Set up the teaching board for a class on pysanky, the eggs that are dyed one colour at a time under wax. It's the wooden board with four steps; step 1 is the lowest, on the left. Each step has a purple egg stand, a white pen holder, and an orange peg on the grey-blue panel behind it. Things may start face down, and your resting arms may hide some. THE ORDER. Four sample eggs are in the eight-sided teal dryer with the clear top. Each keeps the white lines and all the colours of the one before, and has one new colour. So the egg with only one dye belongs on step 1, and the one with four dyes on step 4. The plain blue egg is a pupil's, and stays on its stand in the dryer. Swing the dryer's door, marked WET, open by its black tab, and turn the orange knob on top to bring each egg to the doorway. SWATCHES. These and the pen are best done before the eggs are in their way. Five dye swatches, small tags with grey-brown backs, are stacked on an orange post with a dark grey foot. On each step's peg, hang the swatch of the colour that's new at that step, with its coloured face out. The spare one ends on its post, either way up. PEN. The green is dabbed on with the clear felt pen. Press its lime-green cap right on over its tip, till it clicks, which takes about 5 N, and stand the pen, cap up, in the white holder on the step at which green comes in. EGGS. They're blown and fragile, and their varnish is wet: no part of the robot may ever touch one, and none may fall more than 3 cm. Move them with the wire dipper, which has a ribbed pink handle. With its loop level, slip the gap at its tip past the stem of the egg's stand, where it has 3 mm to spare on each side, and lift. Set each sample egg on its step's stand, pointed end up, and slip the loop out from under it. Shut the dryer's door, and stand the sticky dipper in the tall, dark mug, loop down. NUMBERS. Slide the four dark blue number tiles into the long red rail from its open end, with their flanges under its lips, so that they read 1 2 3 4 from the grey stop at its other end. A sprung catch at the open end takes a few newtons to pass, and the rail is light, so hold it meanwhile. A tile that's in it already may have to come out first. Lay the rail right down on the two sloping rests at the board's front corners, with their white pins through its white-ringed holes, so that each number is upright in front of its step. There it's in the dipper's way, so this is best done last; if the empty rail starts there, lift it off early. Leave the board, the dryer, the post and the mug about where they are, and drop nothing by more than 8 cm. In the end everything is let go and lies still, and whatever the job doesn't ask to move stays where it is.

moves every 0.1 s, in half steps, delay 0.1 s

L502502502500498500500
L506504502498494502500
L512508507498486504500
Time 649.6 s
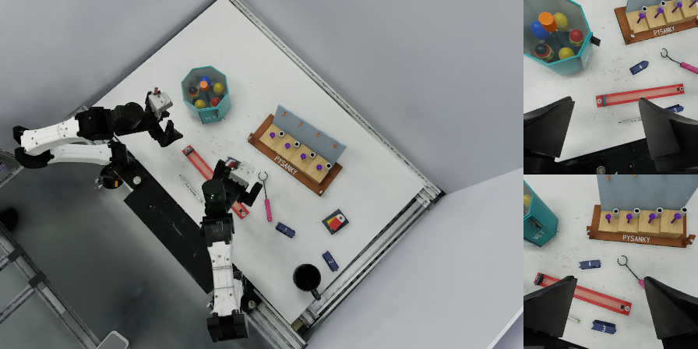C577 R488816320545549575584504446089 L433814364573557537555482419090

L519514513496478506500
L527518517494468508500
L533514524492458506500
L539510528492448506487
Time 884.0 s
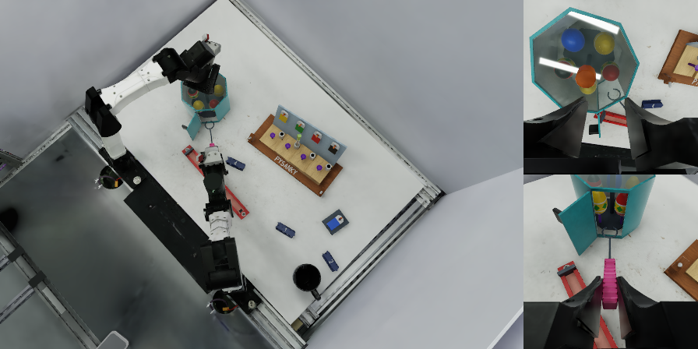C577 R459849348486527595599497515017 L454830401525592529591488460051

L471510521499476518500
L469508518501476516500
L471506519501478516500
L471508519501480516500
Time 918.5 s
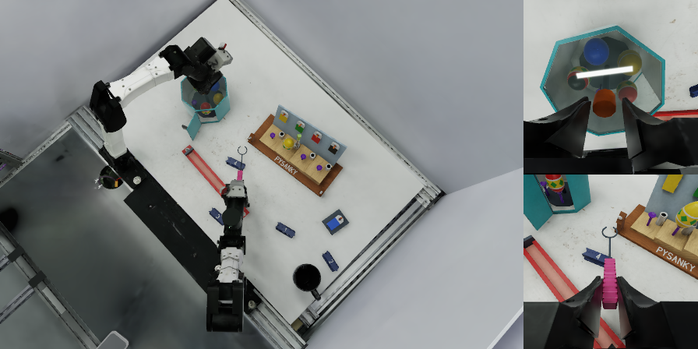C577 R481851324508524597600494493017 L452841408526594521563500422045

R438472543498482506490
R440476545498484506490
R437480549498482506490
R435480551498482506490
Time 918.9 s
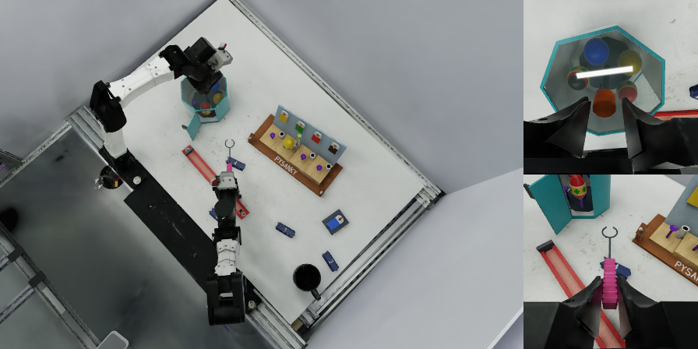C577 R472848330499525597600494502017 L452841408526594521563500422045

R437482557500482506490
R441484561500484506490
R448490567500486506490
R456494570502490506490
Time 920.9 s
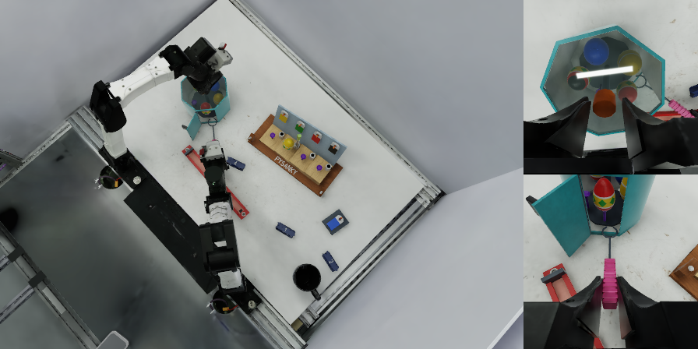C577 R460858355489530595599496513017 L452841408526594521563500422045

R487472519508498504490
R487474517508498504490
R487474517508498504490
R487474517508498504490
R487476515506498504490
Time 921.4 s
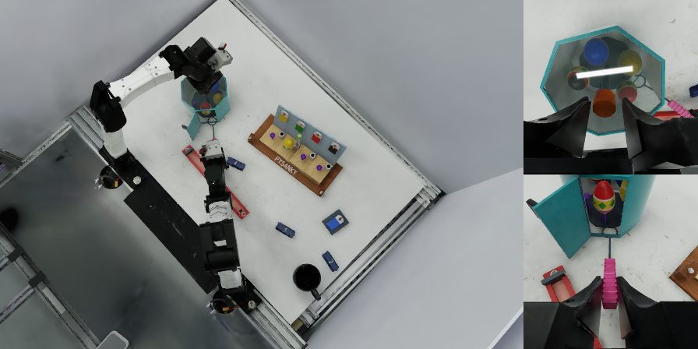C577 R460858355489529595599496513017 L452841408526594521563500422045

R489484509
R492494504
R496500498
hold
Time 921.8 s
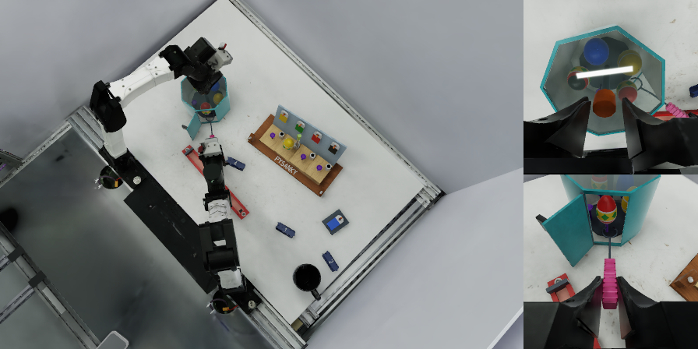C577 R458854357488526596599497514017 L452841408526594521563500422045

hold
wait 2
R498504498
R494504498
R494504500
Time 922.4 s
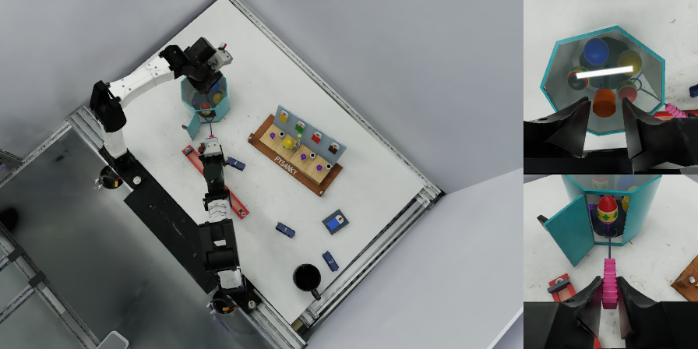C577 R458854357487526596599497514017 L452841408526594521563500422045

R498504500
R502504500
R504504500
R504504500
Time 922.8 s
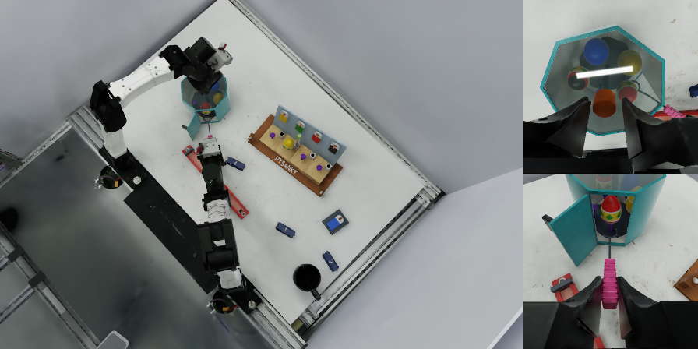C577 R457854357486526596599497515017 L452841408526594521563500422045

R504504500
R504504500
R504504500
R504504500
R502504500
R502504500
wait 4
R502502502502500500490
R502504506
R501508510508500502490
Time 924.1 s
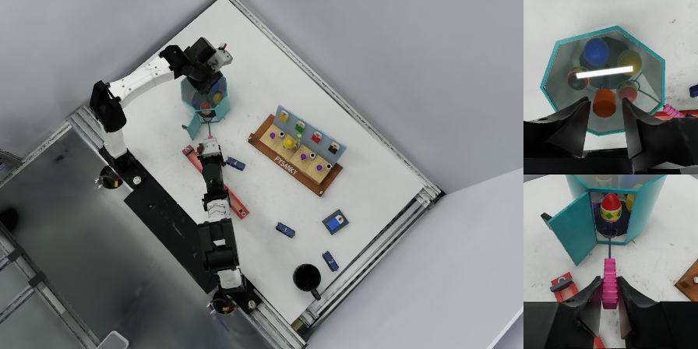C577 R457855357486526595599497515017 L452841408526594521563500422045

R499504516512500503490
R501496514514500503490
R501490516516500503490
R501486516518500503490
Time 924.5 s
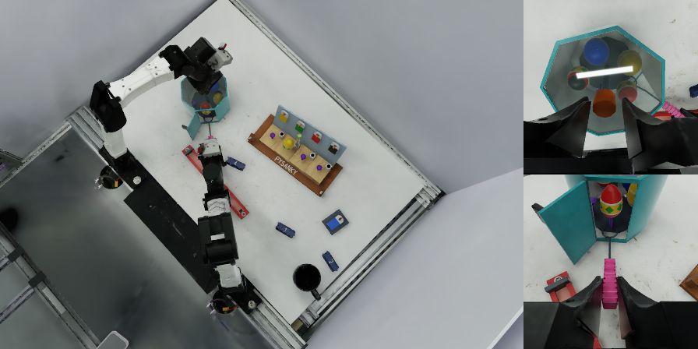C577 R457859358486526596599498515017 L452841408526594521563500422045

R501488514516500503490
R501490512514500503490
R501488512514500503490
R501484510512500503490
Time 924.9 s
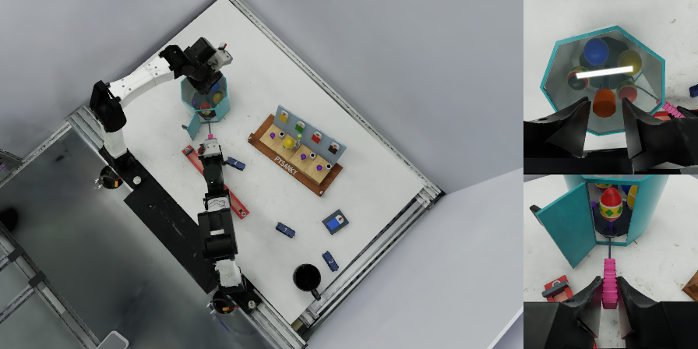C577 R456860360486522597599498515017 L452841408526594521563500422045

R504484508510500503490
R504482506508500502490
R502482506508500502490
R502484504508500500490
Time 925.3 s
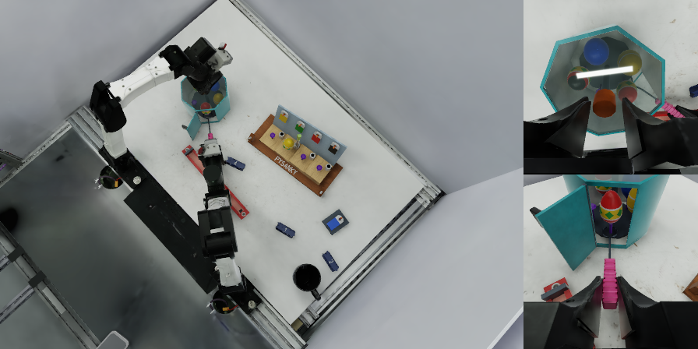C577 R456860361486520597599498515017 L452841408526594521563500422045

R502484504506500500490
R502488504
R502492502
R500494502
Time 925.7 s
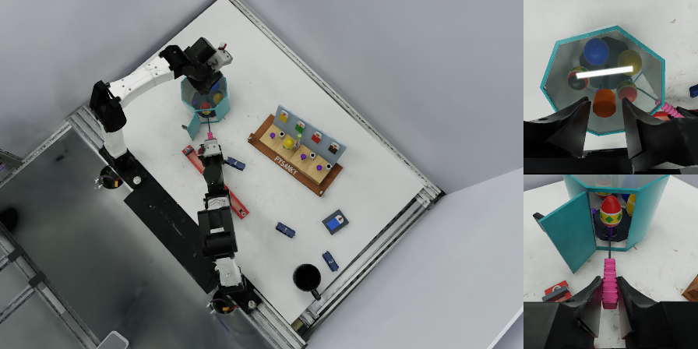C577 R456859361486518597599498515017 L452841408526594521563500422045

R500496500
hold
hold
hold
R502498500
R504500500
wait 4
R502494500
R502486500502500500490
R502478500504500500490
R502470500506500500490
R502464500508500502490
R502458502508500502490
R502456502510500503490
R502458500510500501490
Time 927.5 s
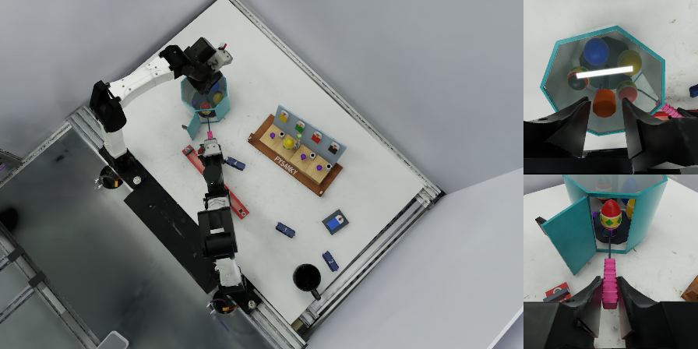C577 R456857361486516598599498514017 L452841408526594521563500422045

R502464500508500500490
R502470500506500500490
R502472500
R502472500
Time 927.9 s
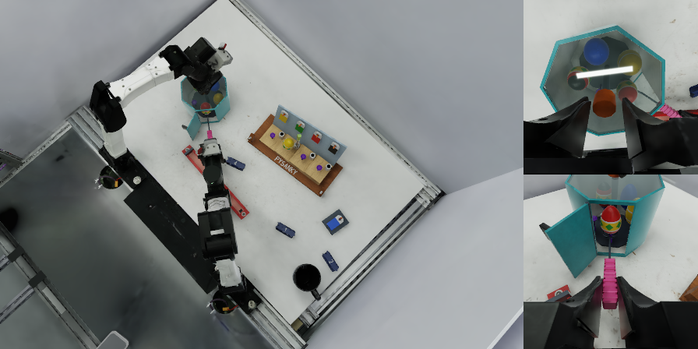C577 R456856361486515598599498514017 L452841408526594521563500422045

R502474500
R502478500
R502488500
hold
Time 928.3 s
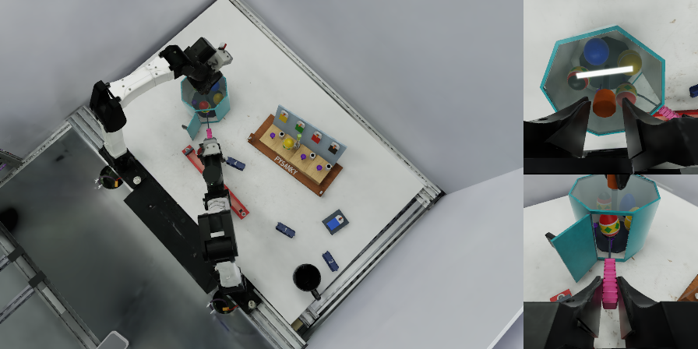C577 R456852362486512598599498514017 L452841408526594521563500422045

R502506498
R500508498
R500506498
R500506498
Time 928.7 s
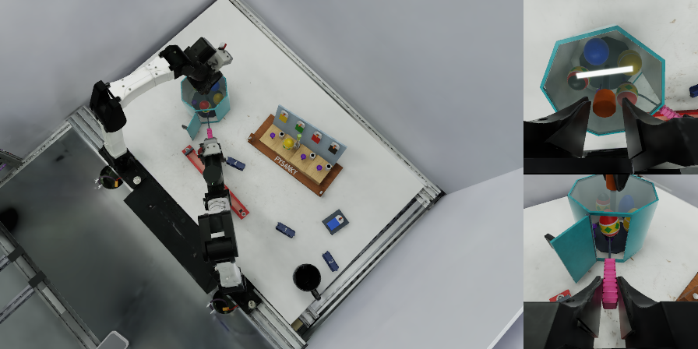C577 R456852362486512598599498514017 L452841408526594521563500422045

R500504498
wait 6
R500502496
R500502494
R500502492
R501504488
R503504486
R503506484
R501504488
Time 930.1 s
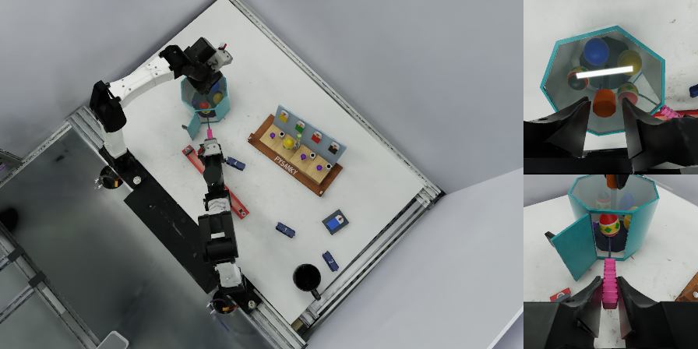C577 R457852361486513598599498514017 L452841408526594521563500422045

R501502490
R500500492
R500500492
R500502492
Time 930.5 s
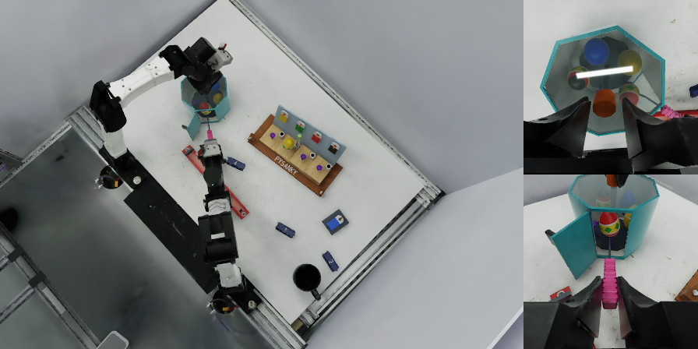C577 R457852360486513598599498514017 L452841408526594521563500422045

R500500494
hold
R500494500
R500496500
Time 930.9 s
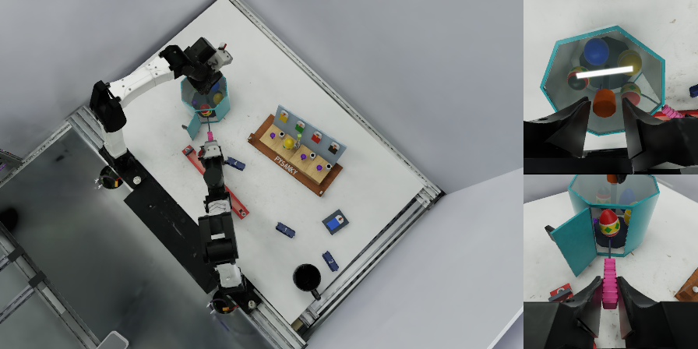C577 R457853359486513598599498514017 L452841408526594521563500422045

hold
hold
hold
hold
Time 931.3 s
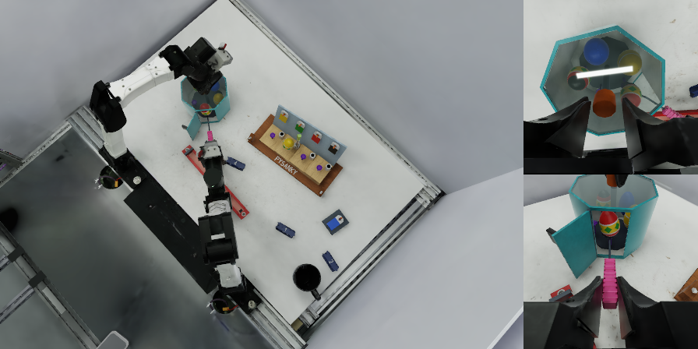C577 R457852359486512598599498514017 L452841408526594521563500422045

R500502496
R500504492
R503504488
R503502484
R503500480 L502500502
R505500474
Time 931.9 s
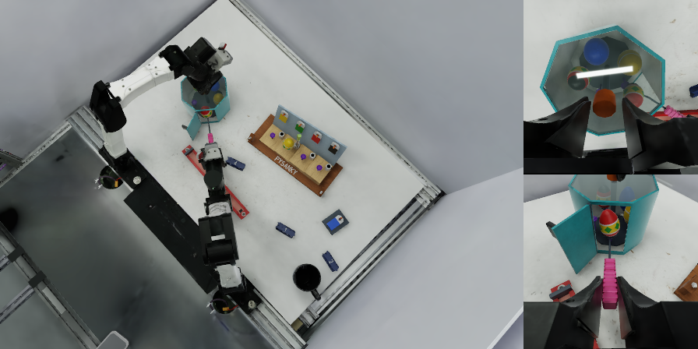C577 R457854357486513598599498514017 L452841408526594521563500422045

R506502470 L502498502
R506500462
R508498458 L502498502
R509490448500502500490 L502496504
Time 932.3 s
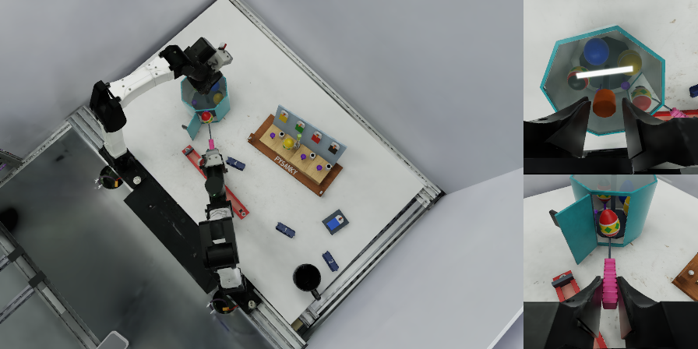C577 R458855351486514598599498515017 L452841408526594521563500422045

R509484444498502500490 L502496504
R517476437496502500490 L502496504
R524476431492504500490 L502496504
R538484430488510499490 L502498504
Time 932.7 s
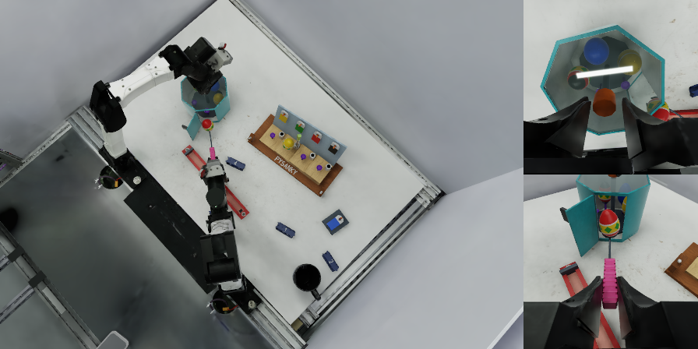C577 R460849342486511598599498514017 L452840408526594521563500422045

R550490432486514499490
R545508452484514501490 L500504502
R552516457484518501490 L500504502
R560518459484520503490
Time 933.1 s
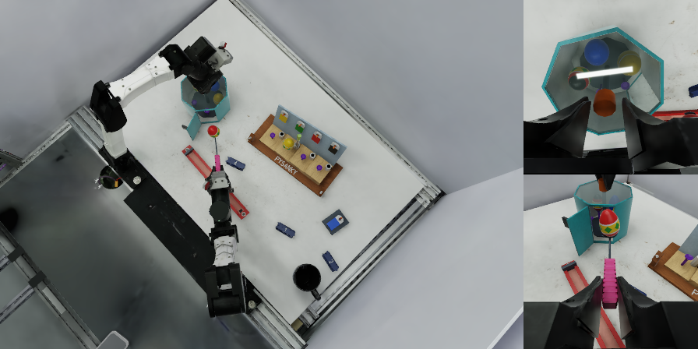C577 R465840333490508599599497510017 L452840408527594521563500422045

R566520457484522503490
R574506460488526505490
R576504462490528507490
R576512462488528509490
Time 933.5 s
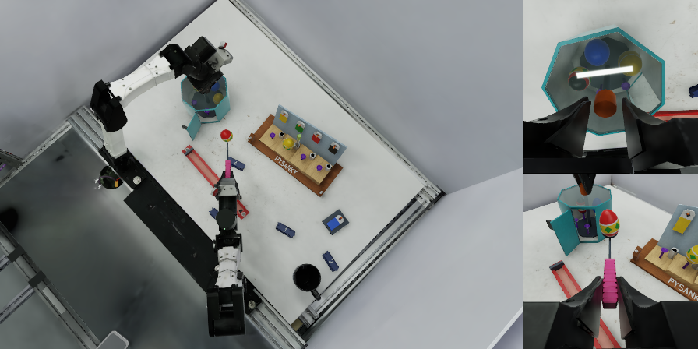C577 R474837328498507600600497502017 L452840408526594521563500422045

R582518460487530511490
R582520458487530511490
R580524460489530513490
R580528460489528513490
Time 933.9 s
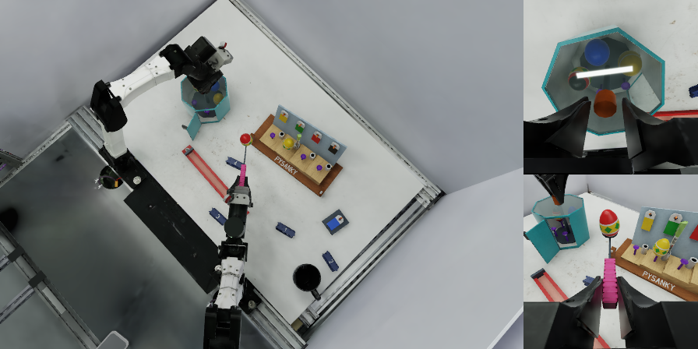C577 R488831321514503599599499486017 L452840408526594521563500422045

R580530460491528514490
R576532462491526514490
R574532464493524516490
R572532466495524516490
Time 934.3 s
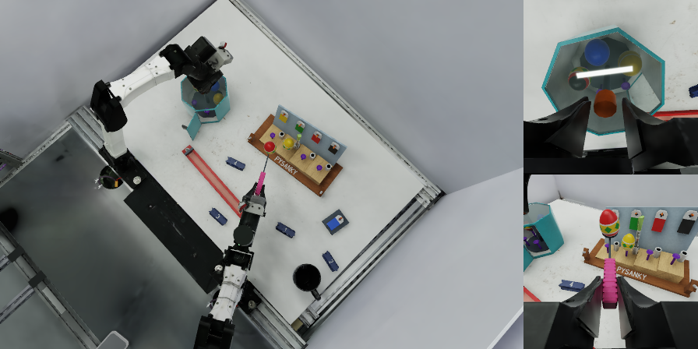C577 R502830314531501595595502469017 L452840408526594521563500422045

R561532473495520516490
R559538483495518516490
R561534491497516514490
R560538505499512512490
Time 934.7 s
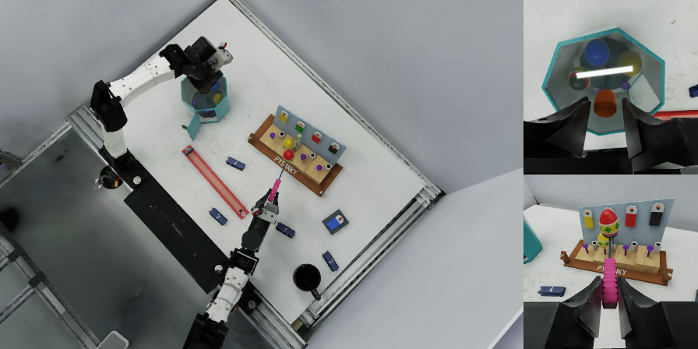C577 R513831309544502590590505456017 L452840408526594521563500422045

R553538517501510512490
R529530520501502510490
R517522527504500508490
R515506529508498502490
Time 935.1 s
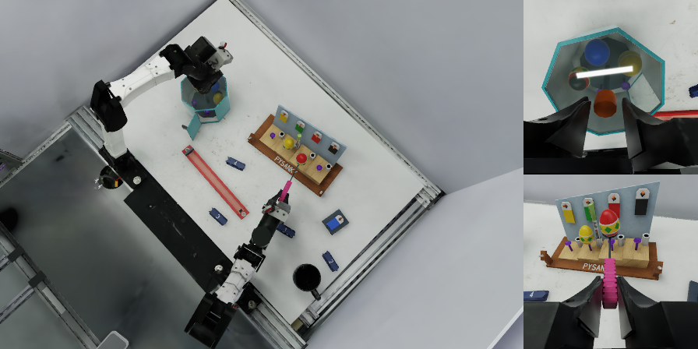C577 R521837310549506587587507450017 L452840408526594521563500422045

R514510531506498504490
R512516531
R513506529
R513500529506500502490
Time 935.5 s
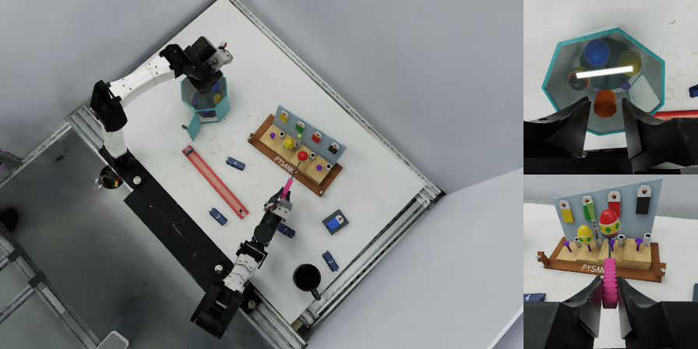C577 R522840313549506587587507451017 L452840408526594521563500422045

R513498527506500502490
R513496527506500502490
R513494527506500502490
R511496527
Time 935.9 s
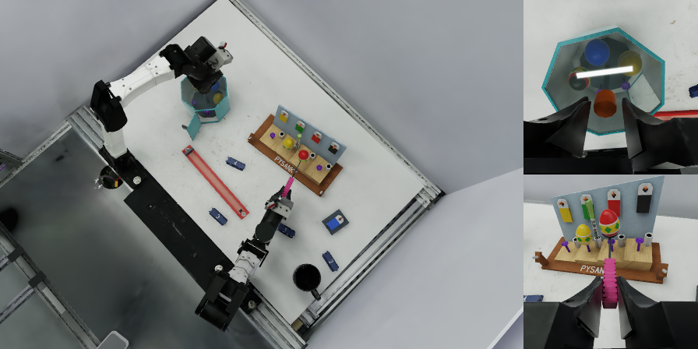C577 R523842314549506587587507451017 L452840408526594521563500422045

R511496525
R509494522
R509494520
R507494518
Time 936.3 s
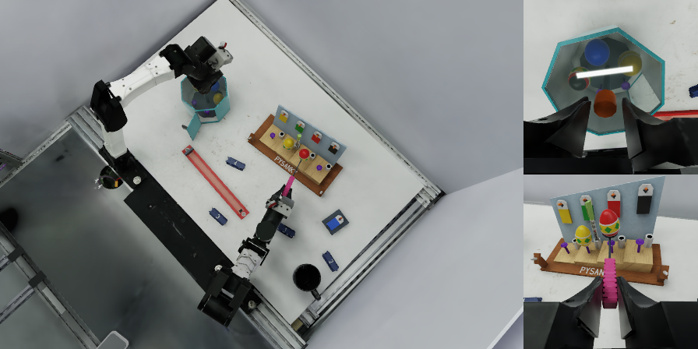C577 R524842315549505587587507451017 L452840408526594521563500422045

R507496518
R507496518
R507498516
R507498514
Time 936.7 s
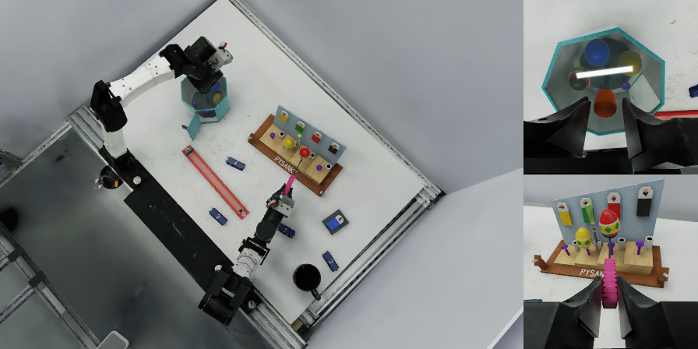C577 R524842316549504587587508451017 L452840408526594521563500422045

R504502506
hold
hold
hold
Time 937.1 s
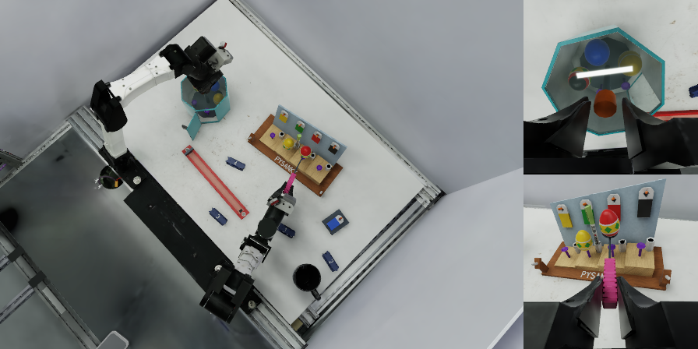C577 R525842317549505587587509451017 L452840408526594521563500422045

hold
R500500502
L500502500
hold
hold
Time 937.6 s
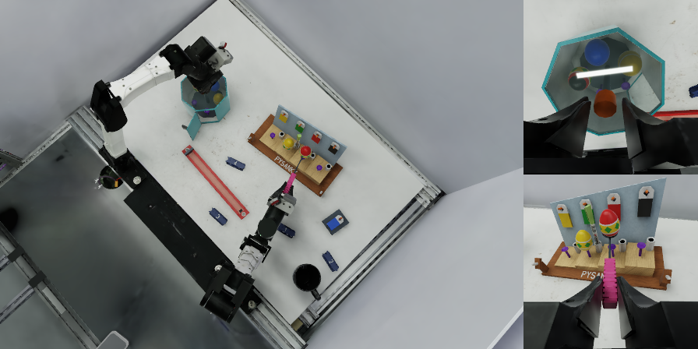C577 R525842317549505587587510451017 L452840408526594521563500422045

hold
hold
L500502500500500500476
L500502500500500500476
L500502500500500500482
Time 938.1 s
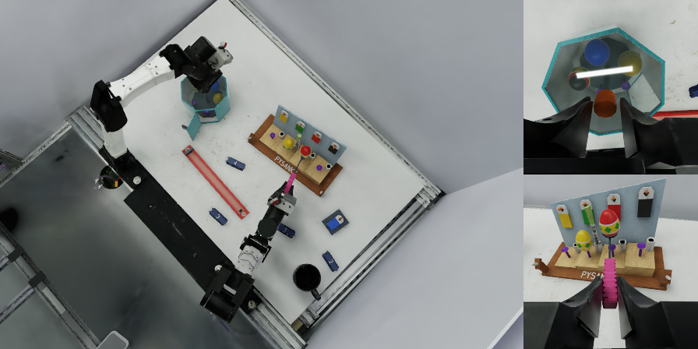C577 R525842317549505587587510451017 L452840408526594521563500422034

L500502500500500500493
L500502500500500500493
L500502500500500500493
L500502500500508500490
L500502498500516500490
R498504500 L500502498500530500490
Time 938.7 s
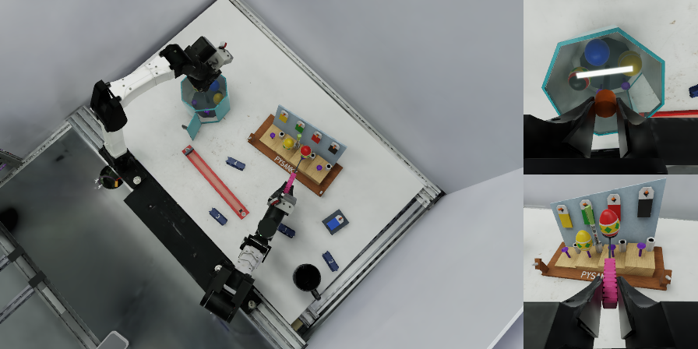C577 R525842317549505587587510451017 L452840408526594521562500422028

R498510500498500502490 L502504496500544500490
R500522500494500504490 L502502496500554500490
R498532500492500506490 L502502496500558500490
R498538500490500505490 L502502496500562502490
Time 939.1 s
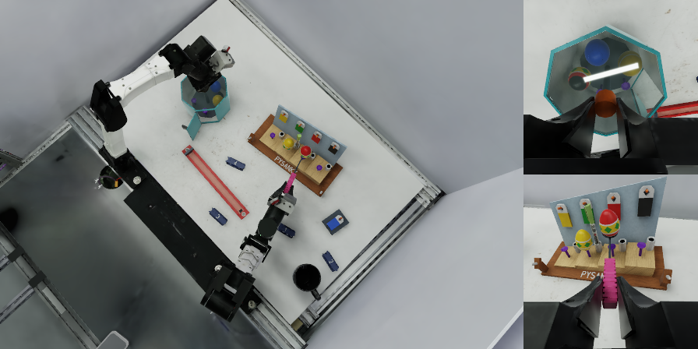C577 R525843318549506587587510451017 L453840408530594516548500412028

R498538500490500505490 L500502496500562502490
R498532500492500506490 L500502494500564502490
R498526500492500504490 L500502494500564502490
R498522500494498504490 L500502496500564502490
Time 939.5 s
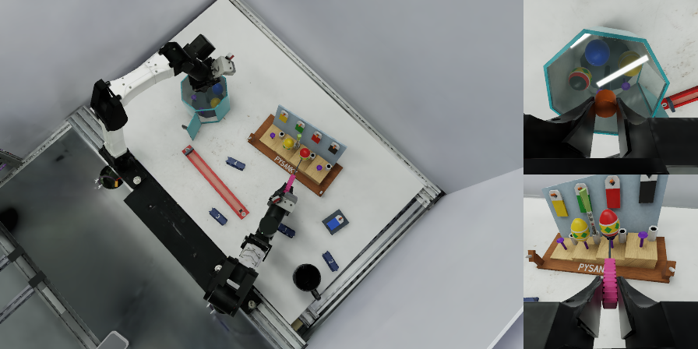C577 R525848318549511587586510450017 L453840407533594508523500403028

R498522498494500504490 L500502494500564502490
R498528498492500504490 L498502496500560502490
R498528498492500504490 L498502496500554502490
R498528498492500504490 L498502496500548502490
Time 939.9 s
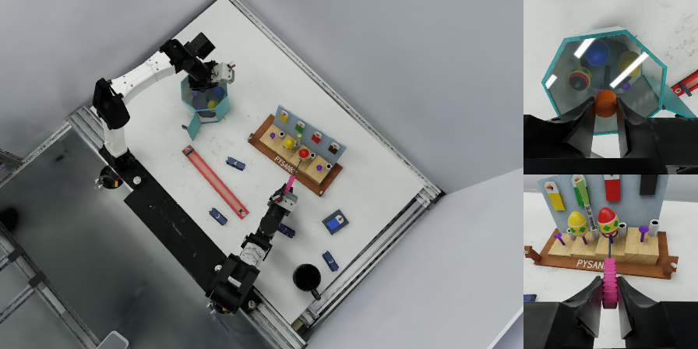C577 R525851317548514586586510450017 L454840406534594499496500400028

R498524498494500504490 L498502496500550502490
R498522498494500504490 L498502496500556502490
R498516498 L498502496500560502490
R498512498 L496502496500562502490
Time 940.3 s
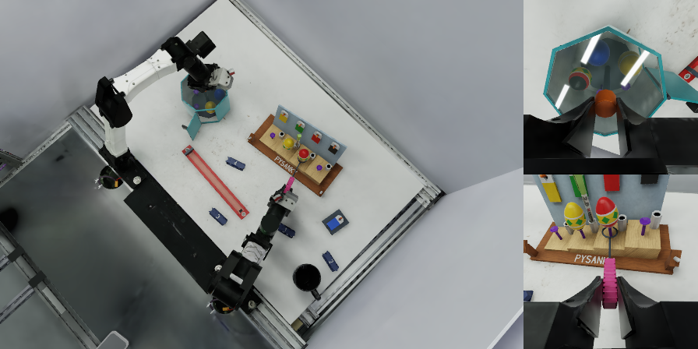C577 R525854317548518586586510450017 L454840406533594491474500403028

R498508498 L496502496500554502490
R498508498 L498502498500546500490
R496506496 L498502498500532500490
R496506494 L498502500498522500490
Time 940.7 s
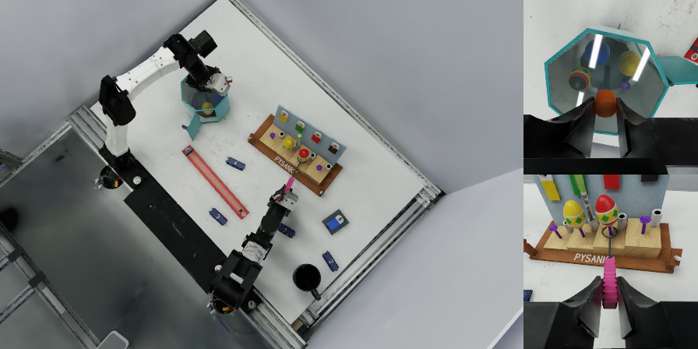C577 R525854317548518586586510450017 L454840405530594484453500412028

R494506494 L498502500498514500490
R494506492 L498502500498510502490
R494506492 L500502500498506500490
R494506492 L500502500498506500490
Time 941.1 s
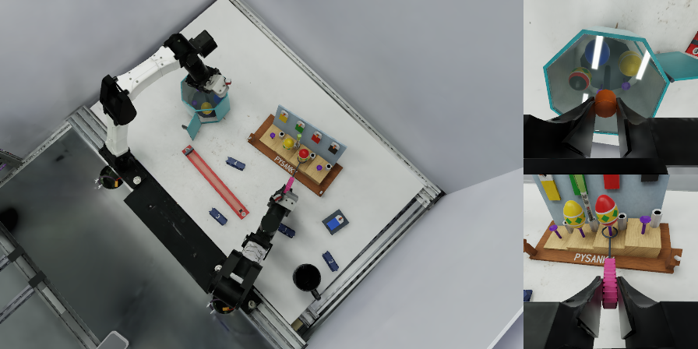C577 R525854317548518586586510450017 L454840405529594483448500414028

R494506492
R494506492
R494506492 L500502500498500500518
R494506492 L500502500498498500518
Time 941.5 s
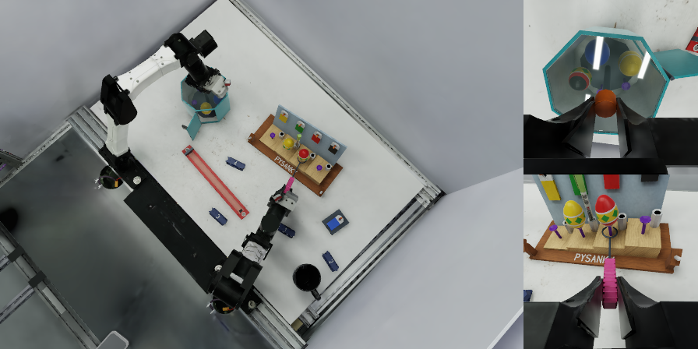C577 R525854317548518586586510450017 L454840405528594482446500416029

R494506492 L500502500498498500516
R494506492 L502500496
R496504494 L504500492
R498504498 L504498492
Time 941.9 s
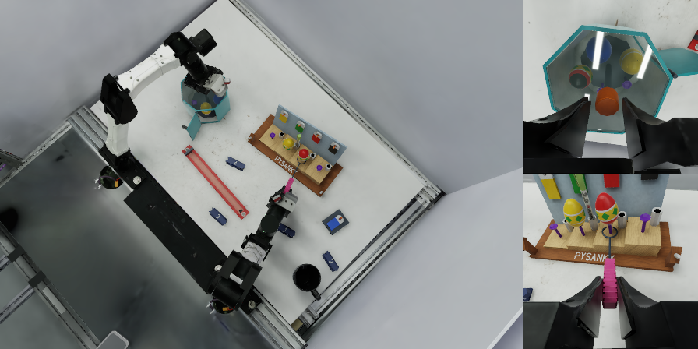C577 R524855316548518586586510450017 L453840406529594482447500415045

L502500492
L500500494
L500500496
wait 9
R500500498
hold
hold
hold
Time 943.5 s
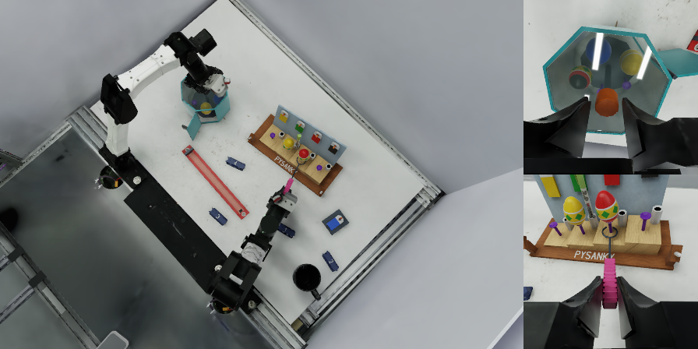C577 R524855316548519586586510450017 L453841405529594482447500415045

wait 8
R500500498
hold
R498500496
R498498496
R496498492
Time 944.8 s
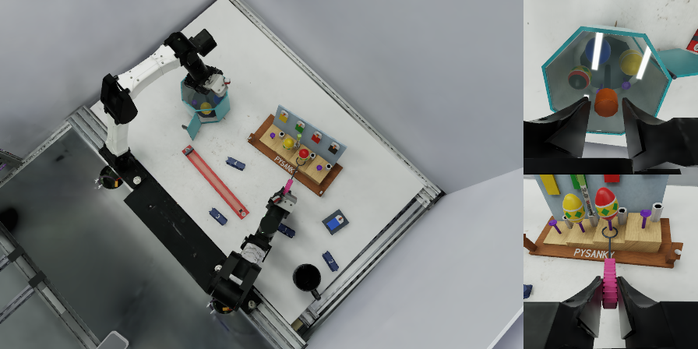C577 R524856315548520586586510450017 L453841405529594481447500415045

R495500488
R493500484
R491500482
R487498475
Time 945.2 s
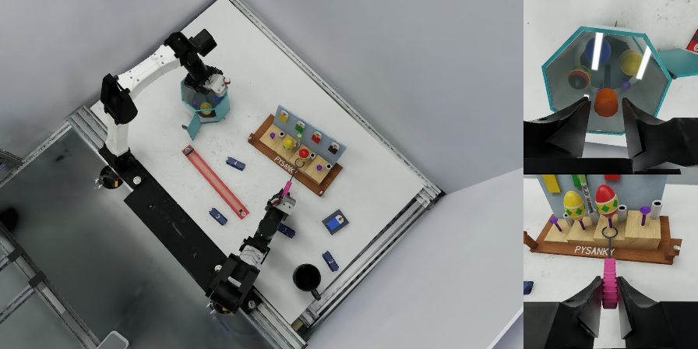C577 R523856314548519586586510450017 L453841405529594481447500415045

R485496473
R484492467
R482490465
R485496473
